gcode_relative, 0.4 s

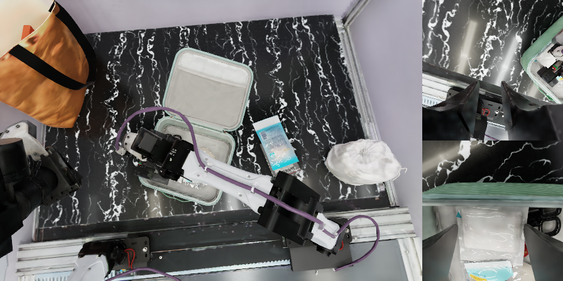R 260 148 43, 16 47 -87, 93 -36 -2, 86. L 208 319 250, 45 17 -87, 36 -93 0, 30. Camera 146 3 768, 22 -2 -97, -9 -100 0

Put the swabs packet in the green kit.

T1 G91 G1 X-0.5 Y1.1 Z1.1 A0.3 B-0.2 C0.0 S87.0
T2 G91 G1 X0.0 Y0.0 Z0.0 A0.0 B0.0 C0.0 S29.9
